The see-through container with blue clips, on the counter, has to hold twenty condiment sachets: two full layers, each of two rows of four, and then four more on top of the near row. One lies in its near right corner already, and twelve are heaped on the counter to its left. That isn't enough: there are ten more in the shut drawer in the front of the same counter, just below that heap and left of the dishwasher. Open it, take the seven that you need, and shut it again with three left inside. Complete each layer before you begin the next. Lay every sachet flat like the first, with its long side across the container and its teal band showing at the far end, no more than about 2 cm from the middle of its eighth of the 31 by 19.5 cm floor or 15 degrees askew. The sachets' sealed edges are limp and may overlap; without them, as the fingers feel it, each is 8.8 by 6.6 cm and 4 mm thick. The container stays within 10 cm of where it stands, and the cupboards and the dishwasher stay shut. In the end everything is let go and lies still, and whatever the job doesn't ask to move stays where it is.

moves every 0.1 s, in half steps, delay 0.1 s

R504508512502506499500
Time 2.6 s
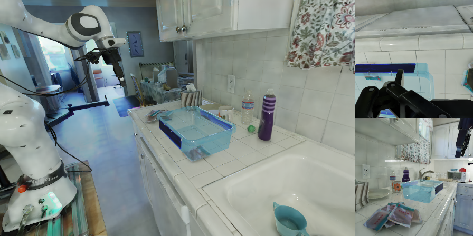C523 R434542455525596488469520593088e343468368

R506518523503510498500
R512534545509522496500
R517548564513530494500
R520550564512530496500
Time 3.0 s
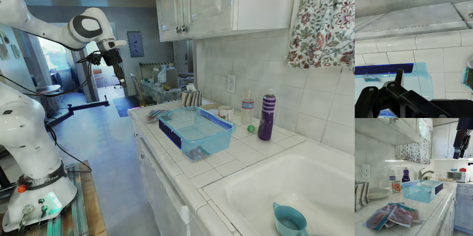C523 R434544458526596489475518595088e345467370

R521554568512532496500
R524554573515534497500
R524548573514534495500
R526548577514536495500
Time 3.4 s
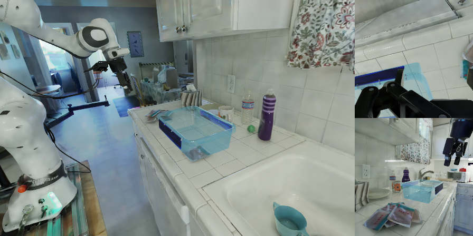C523 R436553468526596491491511599088e350465377

R529548580514536495500
R529546577514534495500
R529548580514534495500
R531550583515536497500
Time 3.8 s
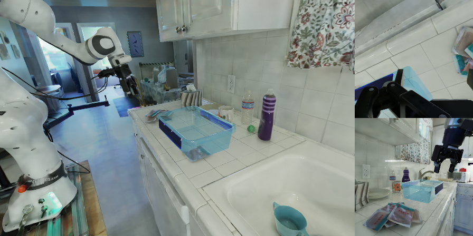C523 R438561478527596494509504600088e359464384

R529546580515534497500
R528550583515534497500
R528552586516536499500
R526550584516534499500
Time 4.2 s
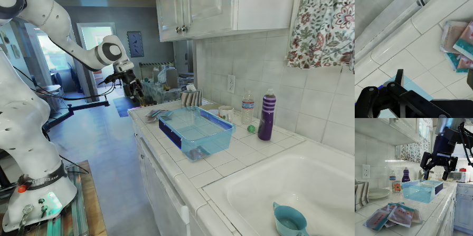C523 R441569488529595495526497596088e371463391

R526552587517534500500
R528554590520534501500
R526550587518534502500
R523552586518534502500
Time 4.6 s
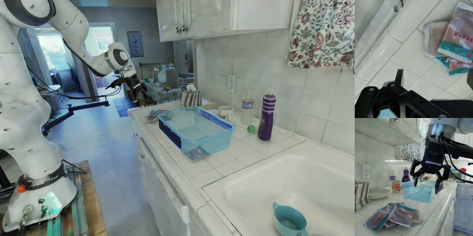C523 R444577498531595498542489590088e386466397

R519550584516532501500
R519546577514528500500
R518540565512524499500
R516524545507516500500
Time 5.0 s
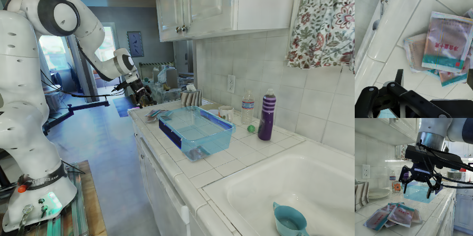C523 R446584508530595501556482581088e399471402

R516518537506514498500
R517512532505514497500
R516512530505512497500
R514512527503512498500
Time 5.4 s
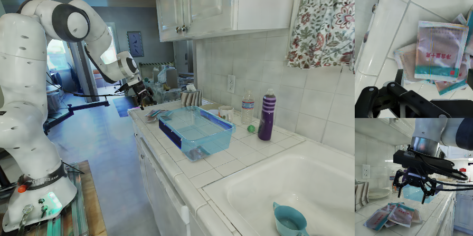C523 R447588513529596502561480576088e404474406

R514512524503510498500
R514510524502510496500
R516510523502510496500
R515508521502508496500
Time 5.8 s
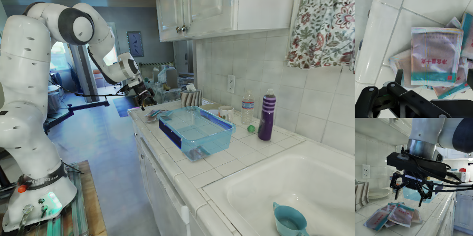C523 R448590516529596503565478573088e406476408

R513506515501506497500
R512502511
R511500509
R512498506
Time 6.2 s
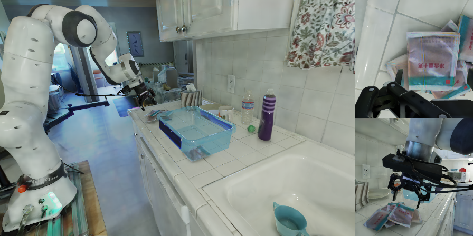C523 R448591517528596503567478571088e408477409

R511498505
R509498503
R508498502
R506498501
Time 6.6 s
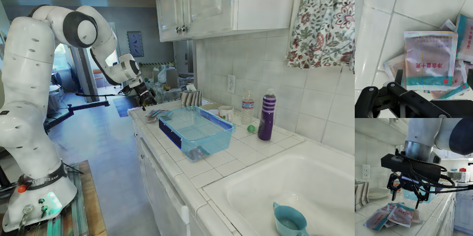C523 R449591518530595503567477571088e408478410

hold
hold
hold
hold
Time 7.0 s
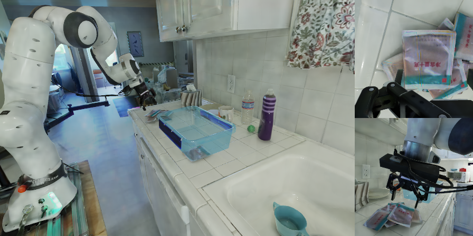C523 R450591518530595502567477571088e408478410

hold
R504514499
R507526500502500499500
R507526500
R505530504
R502528506
R501526509
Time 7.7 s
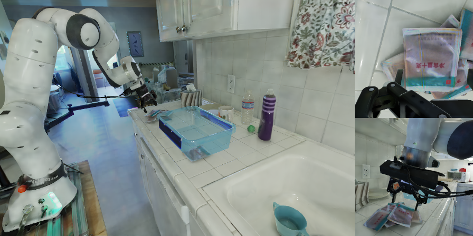C523 R451594517531595501567477571088e409479411

R501524509
R501522509506498501500
R501520509506498501500
R501520509506498501500
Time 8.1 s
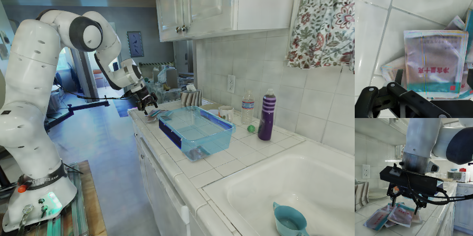C523 R452598517531595501567477571088e411481412

R500516510
R498510508
R497504509
R498500508
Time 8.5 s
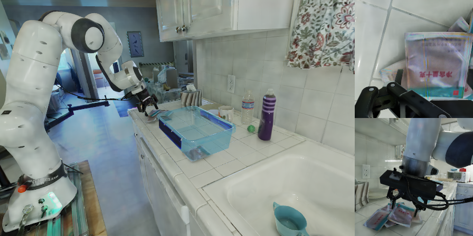C523 R452600517531595501567477571088e411482413

R498500508
R498500508
R499500506
hold
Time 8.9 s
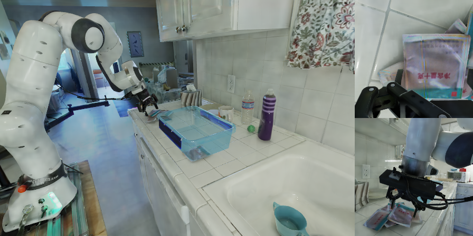C523 R452600518531595503567476571088e411482413

hold
hold
R498502497
R498502497
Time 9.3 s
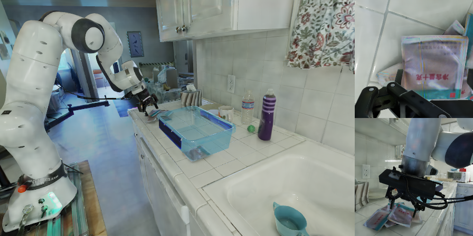C523 R452600518531595504567476571088e412482413

R498502497
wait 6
R502498499500500500468
R502498499500500500468
R502498499500500500470
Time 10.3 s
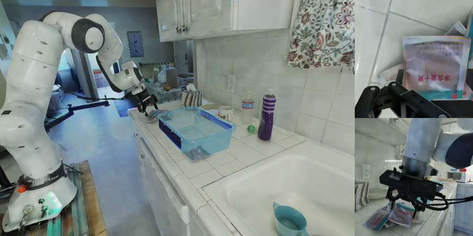C523 R452601518531595504567476571080e412482413

R500498500500500500480
R500496500500500500490
R499498498500500500491
R499498498500500500491
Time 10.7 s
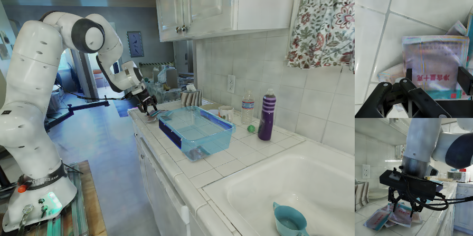C523 R452601518531595504567476571065e411482413

R499498498
R499498498
R499498498
R499498498
R499486498
R501476497
R502452489498494504490
R502434482495488506490
R502424467490478514490
R504422453487472516490
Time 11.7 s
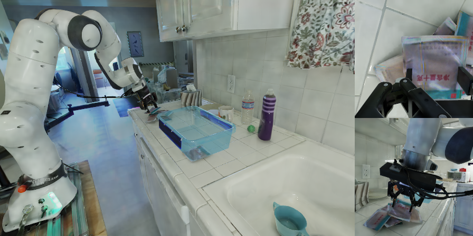C523 R453594518530595505564476573065e410480411

R503438454487476516490
R499454460489480512490
R491476472491486511490
R485492481494492509490
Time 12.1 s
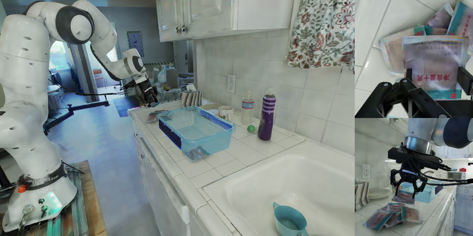C523 R455585514525597505557481580065e407475405

R485498486493496507490
R488500489495496506490
R489498491495498506490
R490498492496498508490
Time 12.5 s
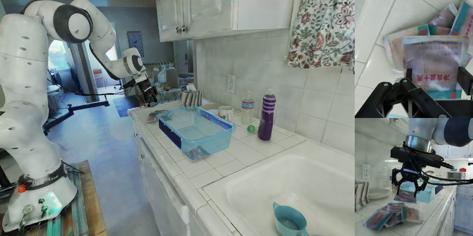C523 R455584513524597504556483581065e406475405

R493496493496498505490
R498496497
hold
hold
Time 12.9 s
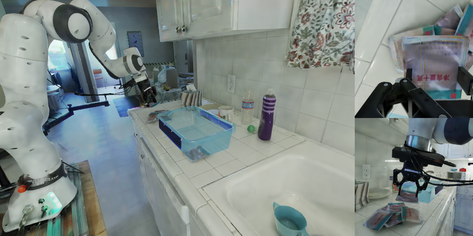C523 R454584512522597502555486582065e406475404

hold
R502498503
R502498503
R502500503
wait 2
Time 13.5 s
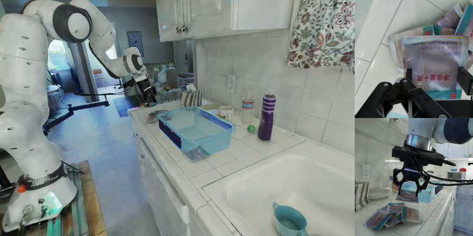C523 R454584512522598502555486582065e406475404

hold
R509494489499496503490
R517488476498490504490
R533476453496482505490
R543466436495476503490
R547462421495474503490
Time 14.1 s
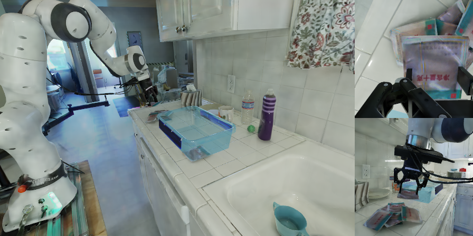C523 R457582509519598503550488585065e406474402

R531472432496480501490
R529474429496480501490
R526476426494476502490
R535474417494472502490
